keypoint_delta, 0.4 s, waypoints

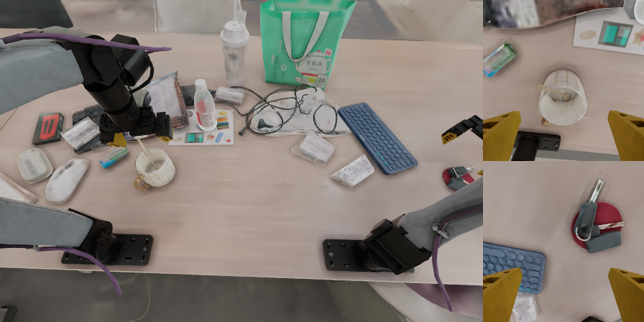R 588 474 296, 0 100 6, 50 5 -87, 93. L -237 435 314, 0 100 6, 99 -1 15, 93. Camera 566, 1 86 50, 100 -1 0

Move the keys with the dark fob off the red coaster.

R536520500512505494480494478 L500500499498501497498500497
